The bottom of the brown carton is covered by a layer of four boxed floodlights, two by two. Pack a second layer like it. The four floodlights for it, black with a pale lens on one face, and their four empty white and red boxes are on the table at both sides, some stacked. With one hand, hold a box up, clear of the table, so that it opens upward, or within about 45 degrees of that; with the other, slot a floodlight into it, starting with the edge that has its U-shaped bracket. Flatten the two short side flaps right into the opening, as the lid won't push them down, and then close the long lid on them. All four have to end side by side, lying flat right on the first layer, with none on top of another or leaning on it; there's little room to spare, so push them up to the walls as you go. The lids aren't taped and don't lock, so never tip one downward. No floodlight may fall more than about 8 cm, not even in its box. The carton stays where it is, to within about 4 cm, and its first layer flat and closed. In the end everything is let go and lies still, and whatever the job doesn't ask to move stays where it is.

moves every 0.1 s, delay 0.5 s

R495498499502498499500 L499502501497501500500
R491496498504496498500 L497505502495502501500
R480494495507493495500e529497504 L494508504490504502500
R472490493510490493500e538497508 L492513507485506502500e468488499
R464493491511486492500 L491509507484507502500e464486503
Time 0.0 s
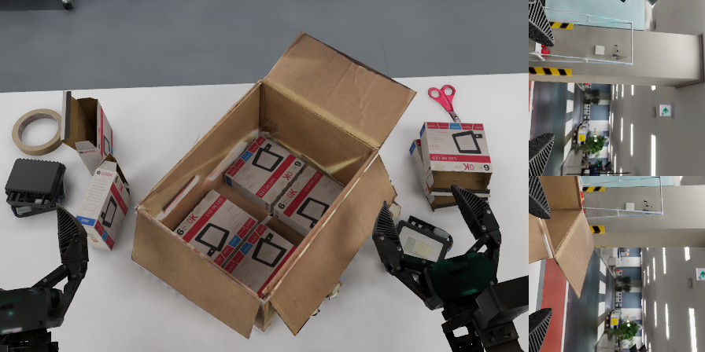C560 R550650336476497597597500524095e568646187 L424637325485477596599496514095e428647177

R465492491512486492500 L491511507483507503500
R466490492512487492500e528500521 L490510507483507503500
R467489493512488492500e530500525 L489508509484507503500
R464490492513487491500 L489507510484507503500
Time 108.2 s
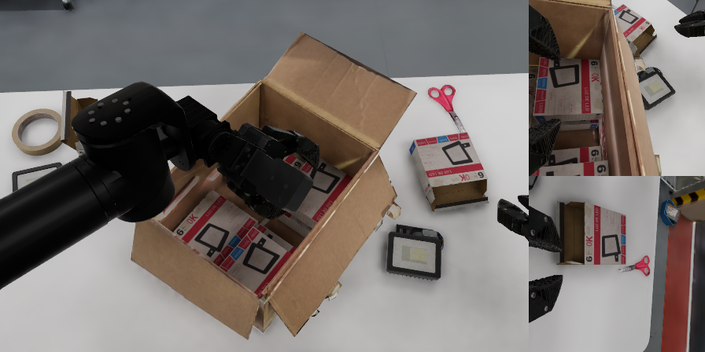C560 R603688345487565575598500517028e620622216 L515670343555583514447547429066e421604273

L498493498
L499498499
L499501498
L499501499
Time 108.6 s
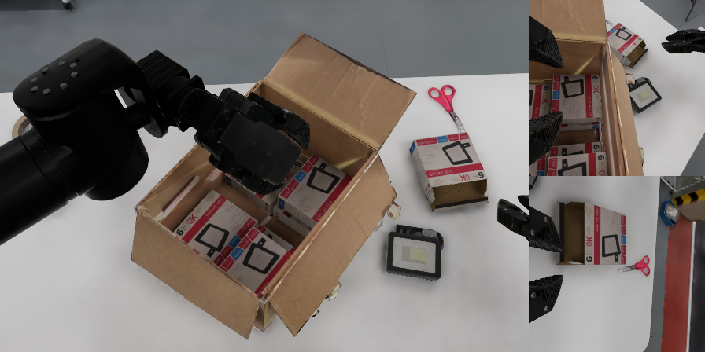C560 R603688345487565575598500517028e620622216 L512650342555583514446547430051e415598272

L499501499
hold
hold
R500505507
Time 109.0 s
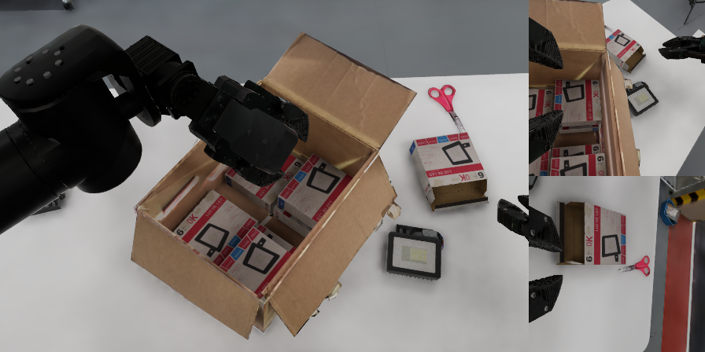C560 R603688345487565575598500517028e620622216 L511648342555582513446547430051e414597272

R499510514
R497514517
R497515518500500500500
R497515517
R496514515
R496512513
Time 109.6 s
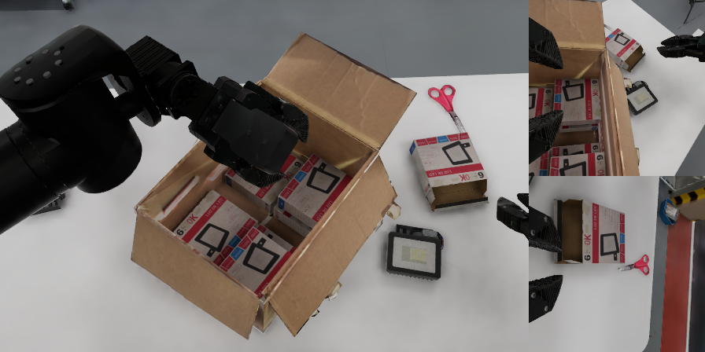C560 R603690348487565575599500517028e619623219 L511648341555583513446547430051e414597272

R497510510
R498509508
R498506504
R498504504
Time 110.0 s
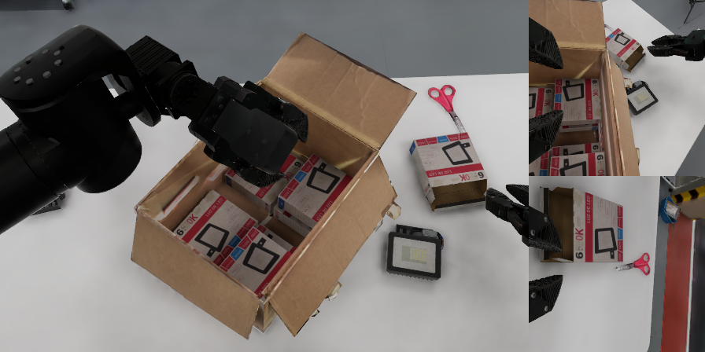C560 R602696355487565575599500517028e617626226 L511648341555583513446547430051e414597272

R498505505
R498506505
R498506504
R498505505
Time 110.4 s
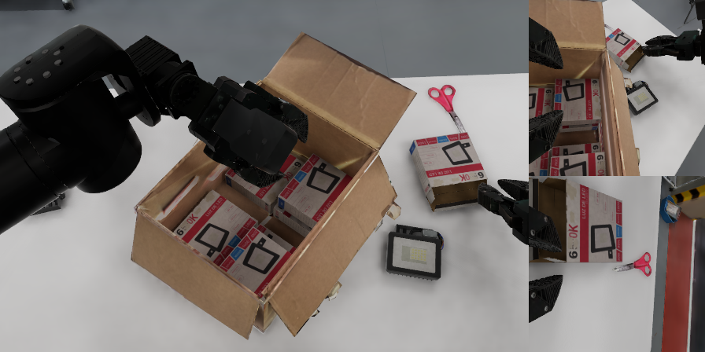C560 R601699358487565575599500517028e615628230 L511648341555583513446547430051e414597272

R499504504
R499502501500500500471
R499501499500500500471
R499501499500500500481
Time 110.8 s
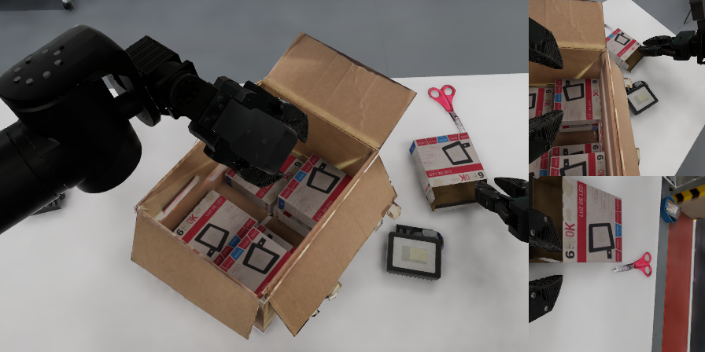C560 R601701361487565575599500517028e614629232 L511648341555583513446547430051e414597272

R499502499
R499502499
hold
hold
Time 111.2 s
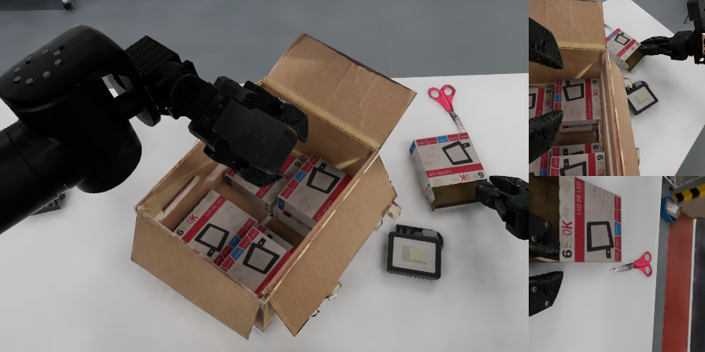C560 R601701362487564575599500517002e613630233 L511648341555583513446547430051e414597272

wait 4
R500495499 L503500496502500499500
R500490499 L506499493503500497500
R500476497 L515498484505502495500
R501464497500500500498 L520497478507502494500
R498462490499499502498 L521497475507502494506
R495467482498499503498 L519497477506502494506
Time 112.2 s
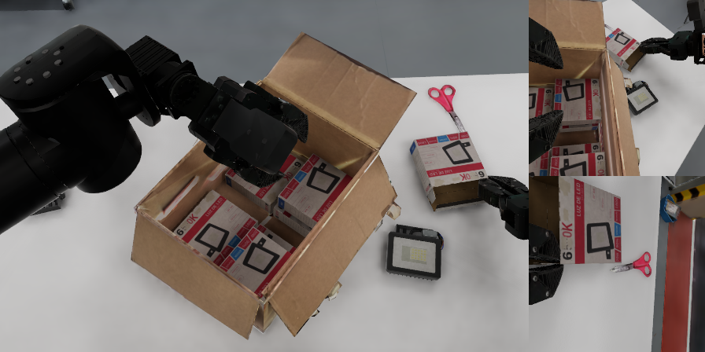C560 R600701361487565575599500517002e614629232 L511648341555582514447548430051e413598271

R495472479497499503498 L517498480506502495505
R494473478497499503498 L516498482506502495500
R494472477497499503498 L516498481505502495500
R493473476497499504498 L515499481505502495500
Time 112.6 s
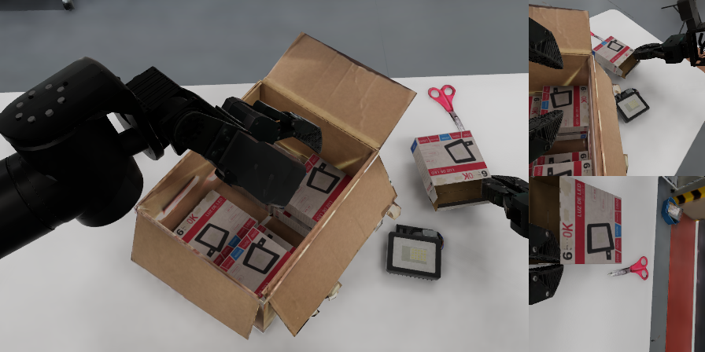C560 R598692357485567573598503517002e617626229 L518646335562576521450558435051e410601269

R497479487e501498489 L511499486504501497500
R496480486499499502498 L511500486503501497500
R492478478497499504498 L514497485505501496500
R493474476497499504498 L515499481505502495500
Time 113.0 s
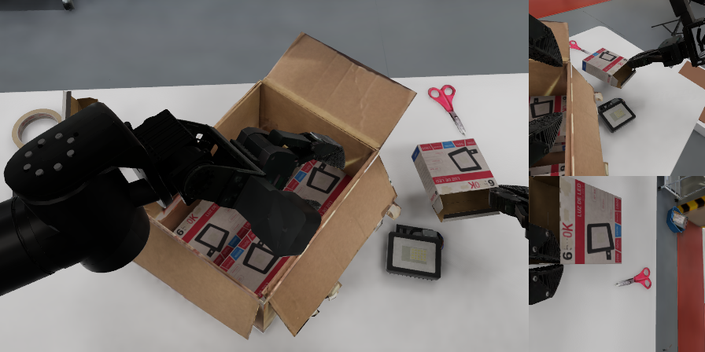C560 R595684346480571567598511518003e621621223 L525645328567569526454567441056e408604266

R497480486 L511499485503502496500
R496481486499500503498 L510500486503501497506
R492478478497500505498 L513498485506501496506
R492475476497499504498 L516499480505502495500
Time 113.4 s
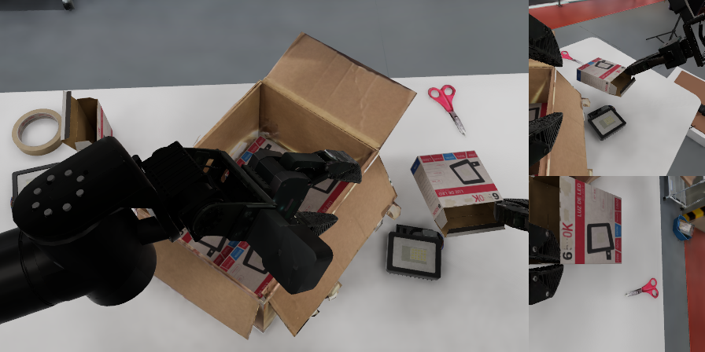C560 R592677336475574563597516519003e622620218 L530644323571564530457573446056e407607264

R497481486 L511500486503501497500e503512495
R497481486498500502498 L511499486504501497500e503512495
R492479478496500504498e507485490 L515496483505502495500
R492475476497499504498e509480486 L517497479505502495500
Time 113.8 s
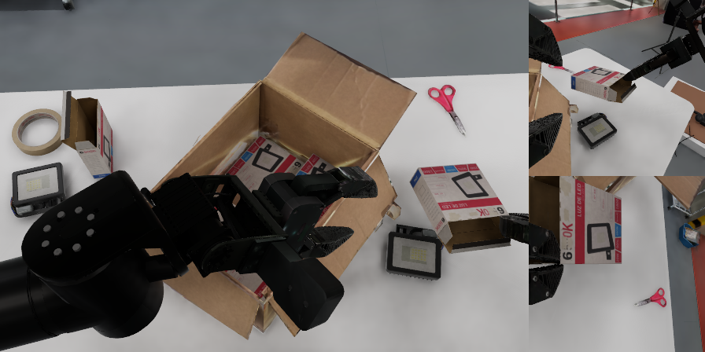C560 R588670326470575559595523519003e622619214 L535643318575557533461579452060e407610263

R498484484 L512499486503501497500
R497484485498499502498 L515500485503502496500
R492479477497499504498 L518498486505501495500
R495481482498499503498e506479488 L516501483503502496500
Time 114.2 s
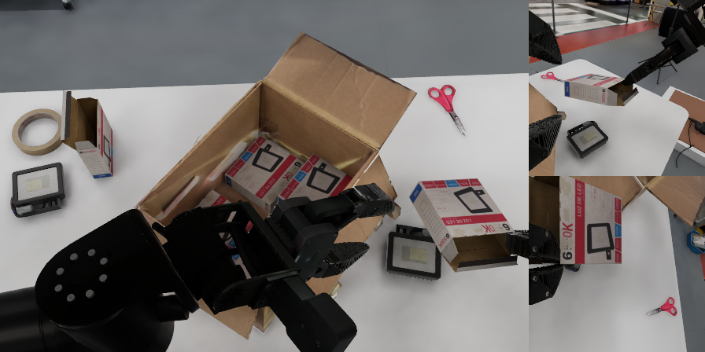C560 R585663317465577554594529518003e622617211 L540642313578551535465584458061e408614261

R499488491e507479491 L519504491502502497500
R500493495499500500498 L523508500
R499495498 L524510504
R500496502 L520509507
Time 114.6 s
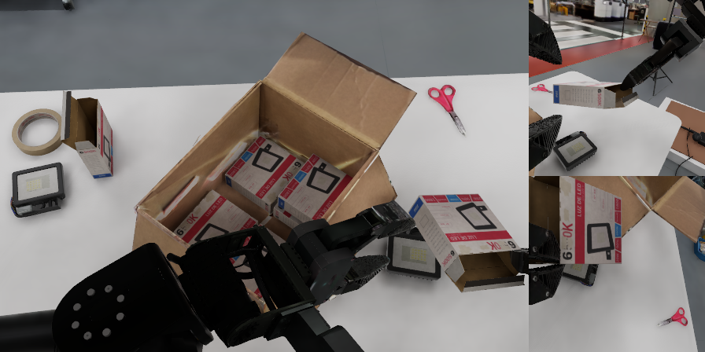C560 R582656308461578549592535518003e625611206 L545642308581544538469588464061e410618260

R501497503 L516508506
R500496503e503490499 L510504503
R500496503e504489499 L508503502
R500498501 L509503502
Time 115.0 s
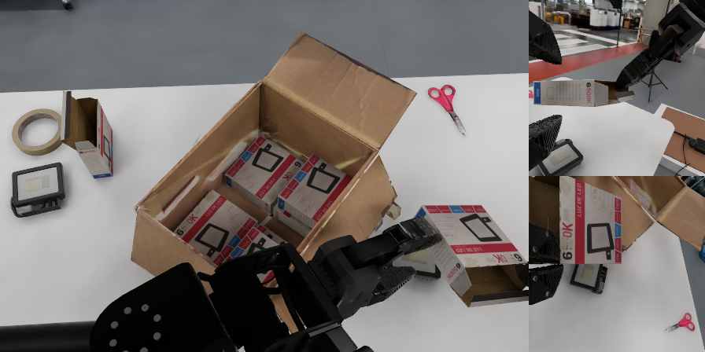C560 R581654304459578547591537517003e626606203 L554644307583542537471589465061e416621262

R500498502 L509504501
R500498502 L508503501
L507503501
L507502502
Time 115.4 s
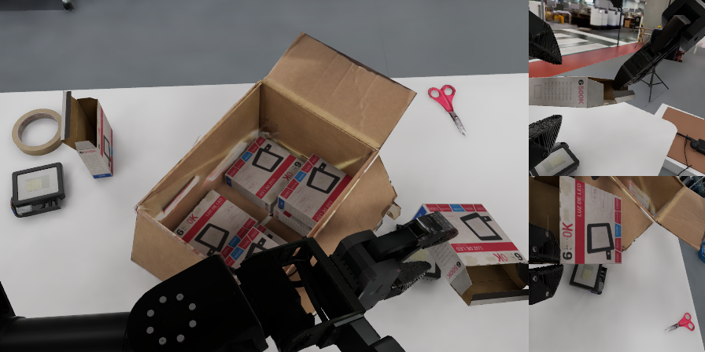C560 R582653304460578548591537517003e627605203 L558647310583542538471589465061e421622264

Re502491498 L508503501
Re502491498 L506502500
L503501499501500500460
L501499499501500500460
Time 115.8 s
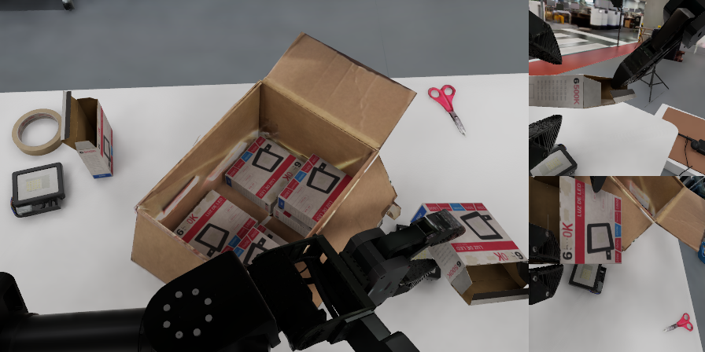C560 R581653305460578548591537518003e627604203 L561648311583542538471589465061e424622264

L502499498501501499466
L502498498501501499483
L502498497501501499483
L502498497500501500483
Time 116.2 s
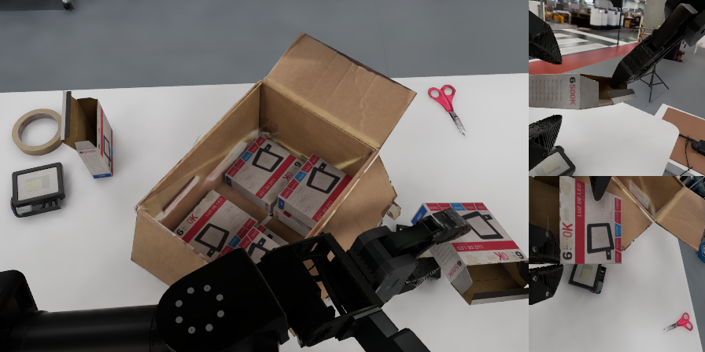C560 R582653305460578548591537518003e627602202 L562649312583542538471589466055e426622265

L502498498
L502498498
L502498498
L502498498
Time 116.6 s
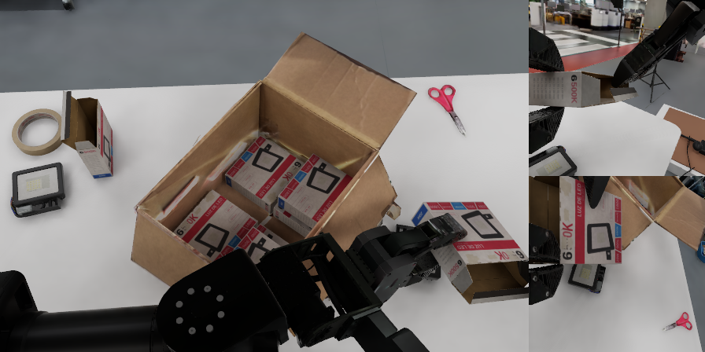C560 R582653305460578548591536518002e627602202 L562650312583541538471589466037e426622265

L502498498
L502499498
L502499498
L501499498
R499500500500500500528 L501499498
R499500500500500500528 L502499498
R500499499500500500522 L501499499
R501499500500500500509
R504493496 L498502501
R507487493 L498502501
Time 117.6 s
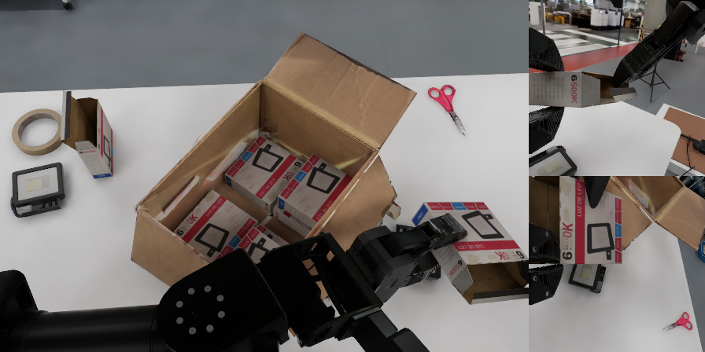C560 R582653305460578548591536518006e627602202 L563649312583541538471589466037e426622265

R513480488 L498502502
R517475484e499486485 L499502502
R514483489e500485487 L499500503
R514483488 L498500503
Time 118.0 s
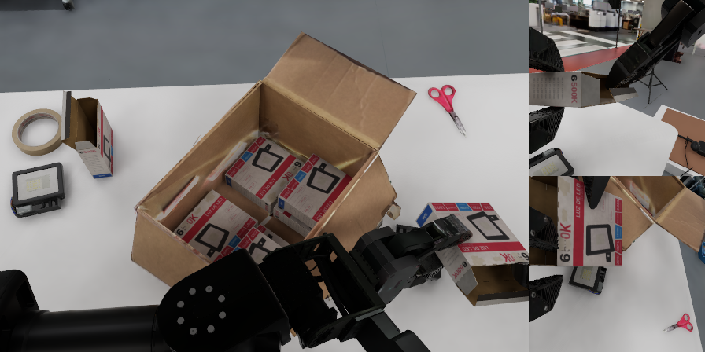C560 R581652304459578547591537518028e627601201 L563648311583541537471590466037e426622265

R515477483 L498499503
R514485490 L499498503
R506499498501502498500e498489490 L494495507497498499490
R500507499e498488489 L489493512493498500490
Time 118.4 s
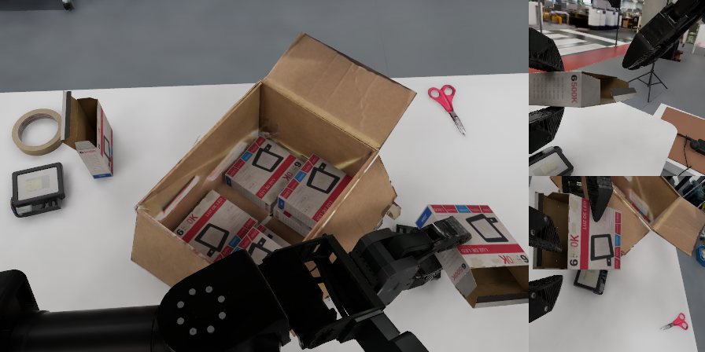C560 R586643300459578548591537518029e627598198 L563649311583542537470589466037e426622265

R495520498501504496512 L485489517492498500490
R492531502503507494512 L483487520492497499490
R485537499503506494509 L481487522491496499490
R490522499501503497500 L489491513495498500490
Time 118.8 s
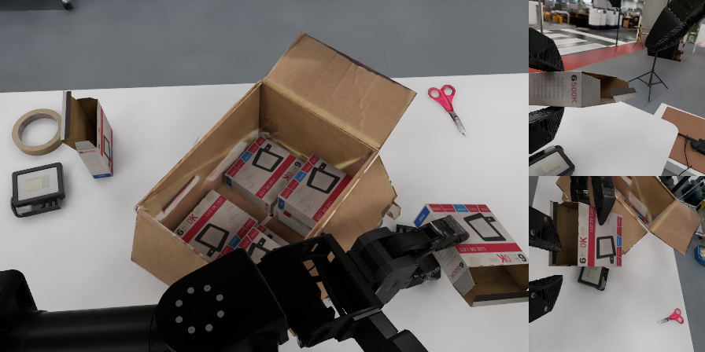C560 R589637297460577549591536518029e627595194 L562649312583542537471589464037e425622265

R488521500501503498513 L488489515494498500490
R489528506504506495513 L482489517490498500490
R482534503503506495510 L477485527490496500490
R486523501501503498500 L485489519493497500490
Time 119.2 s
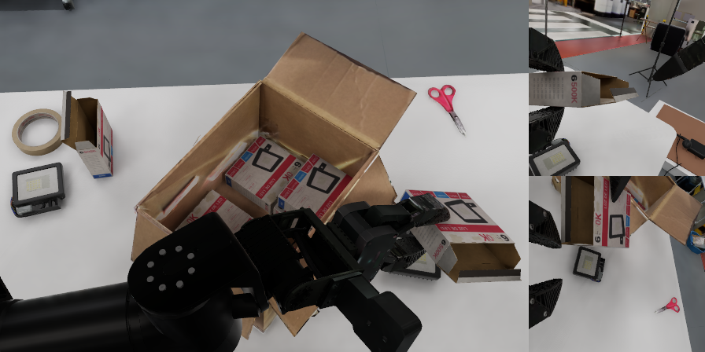C560 R586647298470577556595528512039e624596189 L555646317582547533472582450037e422620265

R485522503502503498513 L486489517493497499490
R487527508504506495512 L482489518490498500490
R478533506503505496509 L477485525489496500490
R484523503501503498500 L485488519494497500490
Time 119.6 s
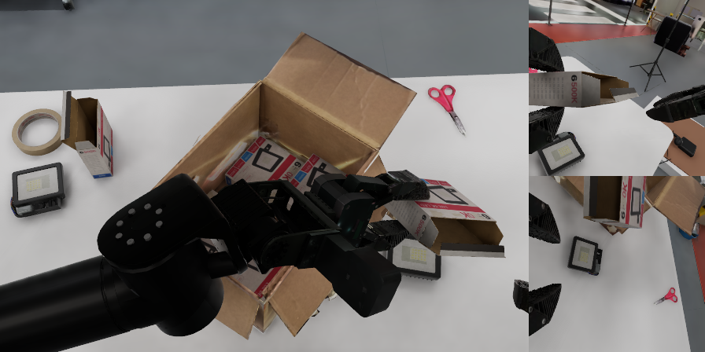C560 R582657300480576562598521506051e621602186 L548643323581552528474575439037e419617266

R483523503501503498513 L485491517494497500490
R486527509503505495512 L481492516489498500490
R478533508502505497509 L476489522489496500490
R484523505501503498500 L484492518493497500490
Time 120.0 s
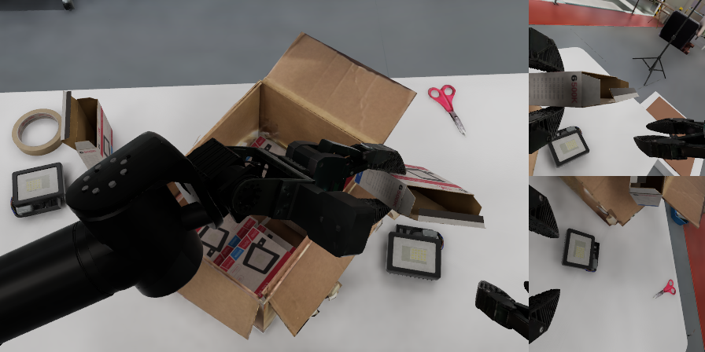C560 R578667304489573567599514500063e618608187 L541639329580555523476565428037e418615267

R484523504501503498513 L484496514493498500490
R486528509503505495512 L479497513490498499490
R480534508503506496510 L474496518489496500490
R484524504502504498500 L482497515493497500490
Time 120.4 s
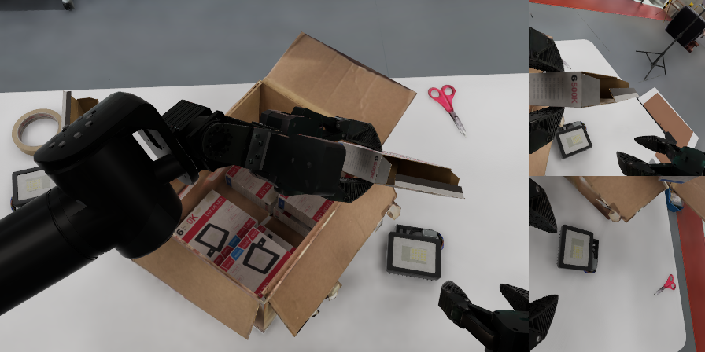C560 R572677307498571571599509494074e615617190 L534636335580558518478555419037e417612268

R485521503501503499508 L480500513492497500490
R489521507502504497507 L473505512487497500490
R488521505501503497505 L472504515488496500490
R493514504 L471505514488496500490
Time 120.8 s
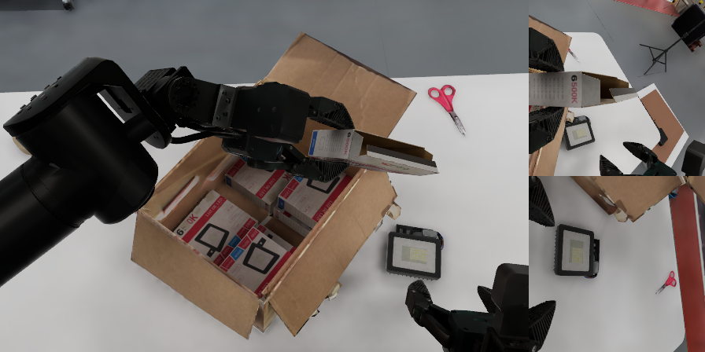C560 R567687311508567574599503487086e609627193 L526635339579560512481543412037e417609269

R498509505 L471507512488496500490
R501506506 L472507513489496500490
R501505503 L483504508493498500490
R501506505 L487502507495498500490
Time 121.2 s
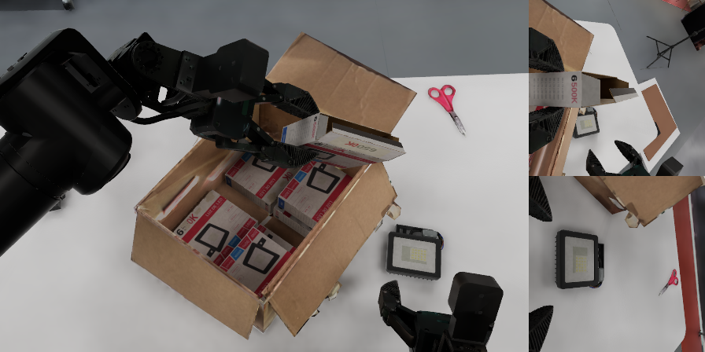C560 R562694313513564576599500483093e603635195 L516637343579561506485529405037e416607269

R502508506 L488502505494499499490
R502507507 L487502507494498500490
R501506505 L490502506496498500490
R501505504 L492500504497499500490
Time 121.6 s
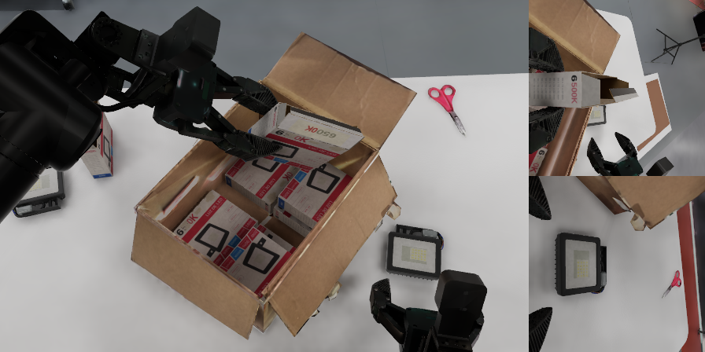C560 R562697315513564576598500483094e600637197 L505640347579561500489514402037e416606270

R501505503 L493501503497500500490
R501504503 L494500503497500499490
R500504503 L494501503497499499490
R500504502 L494501503497499500490
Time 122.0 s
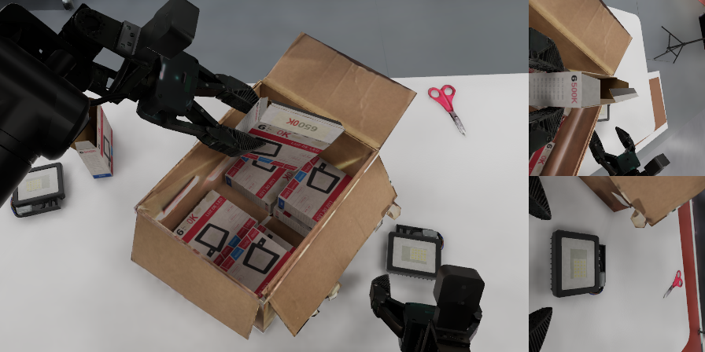C560 R562699318513564576598500483094e600638199 L501642348579561496490507401037e417605271

R500503501 L496499502
R500502501 L498499502
L500499501
R500502499
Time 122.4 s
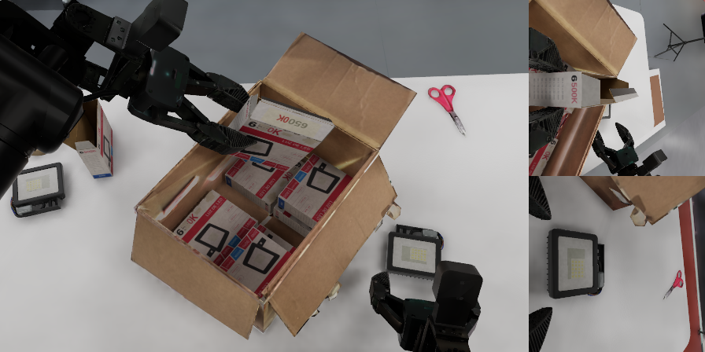C560 R562700319513564576598500483094e599639200 L498643349579560494491502400037e418604272

R500502499
R500502499
R500502499
hold
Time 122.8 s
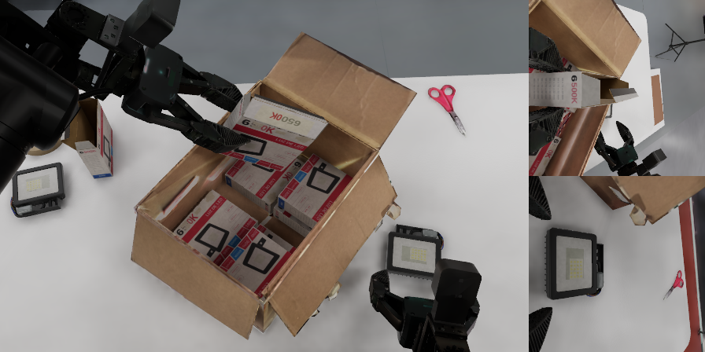C560 R563701320513564576598500483094e599639201 L496643350579560493491500400037e419604272

hold
hold
R500501501
R500501502
R501502504
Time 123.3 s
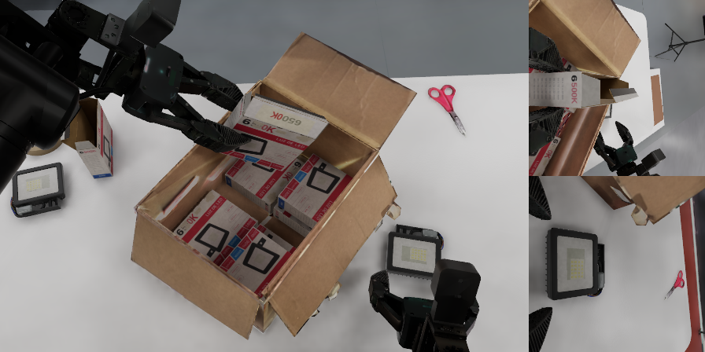C560 R562701319514564575598500482094e599640201 L497643350580560493491501400037e419603272

R501504506
R501504505
R501503505
R501504505
R501504505
R501504505
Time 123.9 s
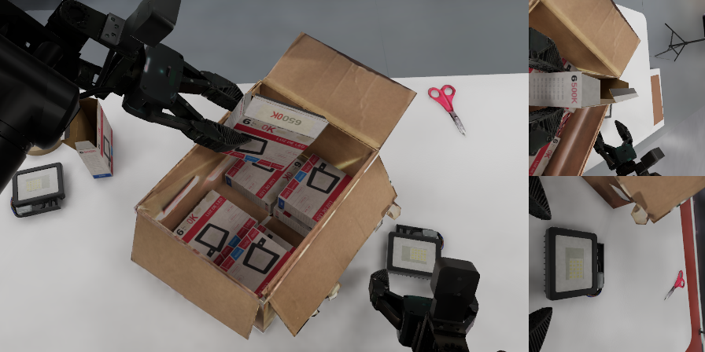C560 R563702321514564575598500482094e598640202 L497643350580560493491500400037e419603272

R501504506
R501504506
R501504506
R501504506
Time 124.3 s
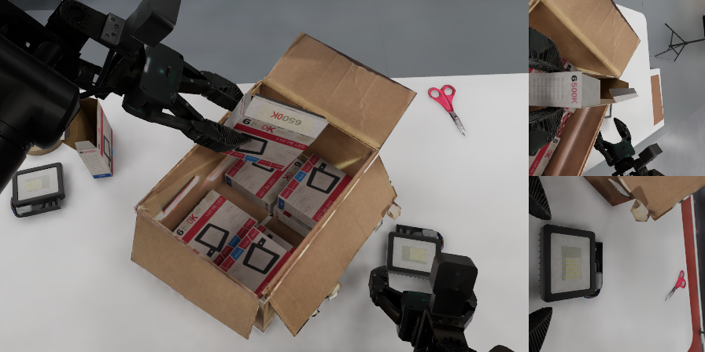C560 R563704323514565575598500483094e598641203 L497643350580560493491500400037e419603272

R500504505
R500502503500501501478
R500500502500501501478
R500499501500501500482
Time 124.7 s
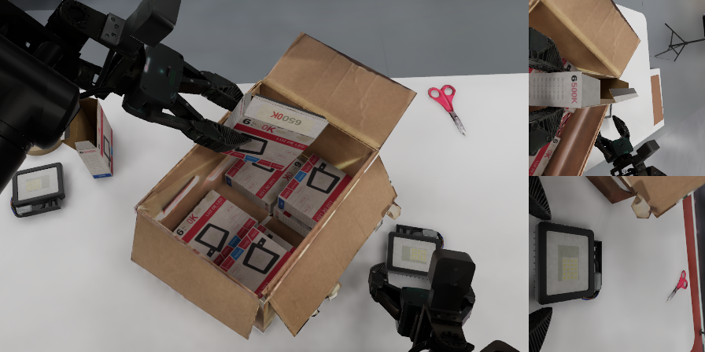C560 R564706325514565575598500483094e597642205 L497643350580560493491500400037e419603272

R501499501500500500483
R500499501500500500483
R501499501500500500483
hold
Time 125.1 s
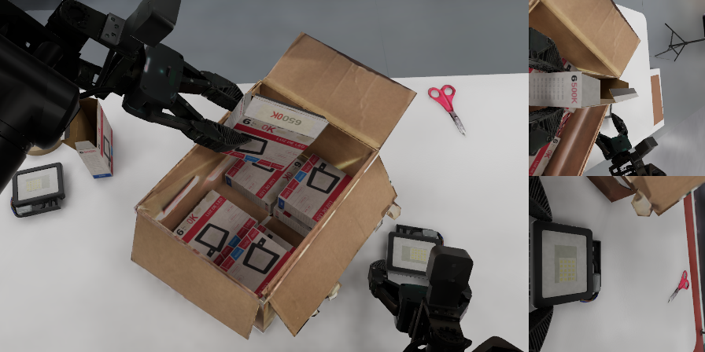C560 R563707326514565575598500482090e596643206 L497643350580560493491500400037e419603272

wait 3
R500494500
R500489500
R502478500501499500490
R503471498502498499490
R510471494506493498490
R515476488508488498490
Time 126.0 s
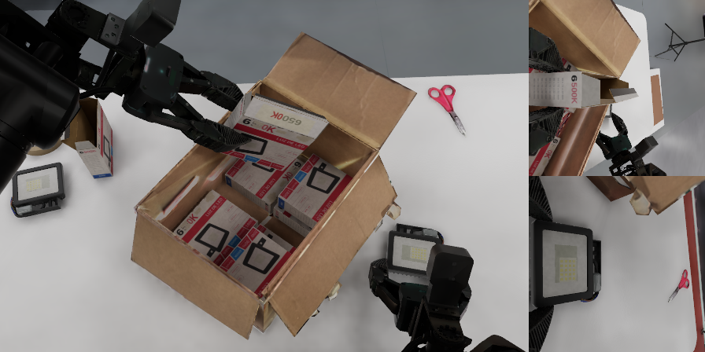C560 R564706326514565575598500482090e597642206 L497643350580560493491500400037e419603272

R523482483509486497490
R523482483510485497490
R524485480509485496490
R524485481510485496490
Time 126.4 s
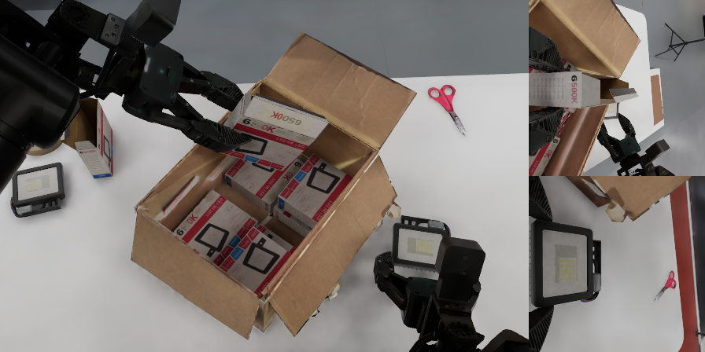C560 R564695326509561579599501487090e602637203 L497643350580560493491500400037e419603272

R526486481510485496490
R526487481509485496490
R526486482509485496490
R526485483510486496490
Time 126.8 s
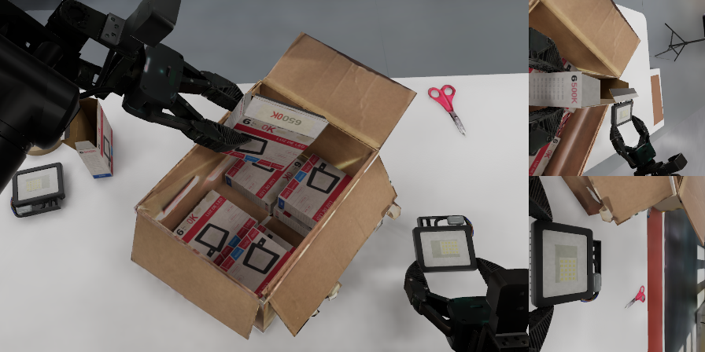C560 R572685321492547588599499510090e613622193 L497643350580560493491500400037e419603272

R523485487510486496490
R520485490510487496490
R512483499510487494490
R504481507510487492490
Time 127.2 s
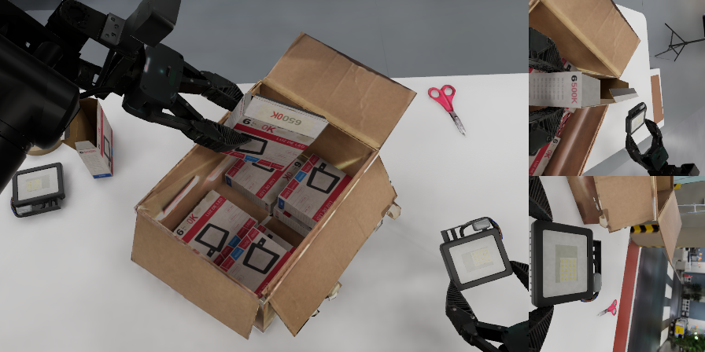C560 R580677314471533590594492534090e617611186 L497643350580560493491500400037e419603272

R494477516511488491490
R488477522511488490490
R483478525510490491490
R482480526509492491490e505508520
